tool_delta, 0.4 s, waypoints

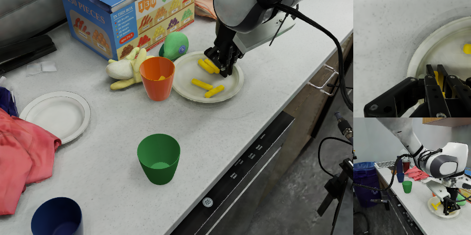R 120 598 658, -1 100 1, -82 0 -58, 11. Camera 612, 0 76 65, 100 0 0

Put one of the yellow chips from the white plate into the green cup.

R501508444500501500489
